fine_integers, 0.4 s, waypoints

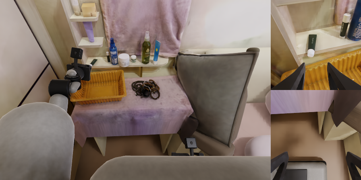R 284 -162 -111, 67 -1 -74, -1 -100 0, 89. L 620 308 147, 94 -11 -33, -14 -99 -8, 34. Base. Camera 65 62 554, 70 0 -72, 0 -100 0
28395,-16242,-11078,29271,-173,11348,8949,61979,30780,14657,25388,-2528,18024,3390,0,0,0

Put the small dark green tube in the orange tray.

28395,-16246,-11083,29260,-170,11356,8873,66879,31779,13223,25949,-2942,17444,3403,-8,-8,1
